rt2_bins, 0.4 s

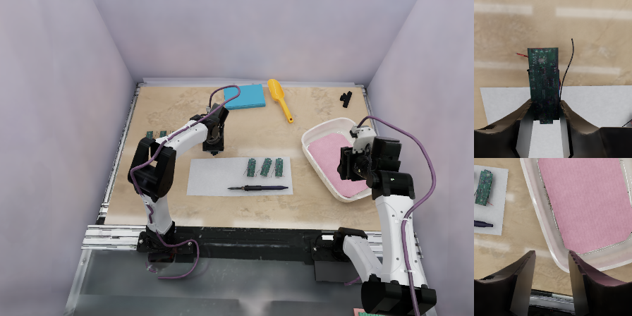R 229 -296 212, 68 13 -72, 19 -98 0, 39. L 366 160 64, 38 4 -92, 5 -100 -2, 28. Camera -163 24 977, 47 4 -88, 5 -100 -2

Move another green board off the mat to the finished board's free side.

0 128 128 128 128 128 128 139 171 173 113 126 121 144 216
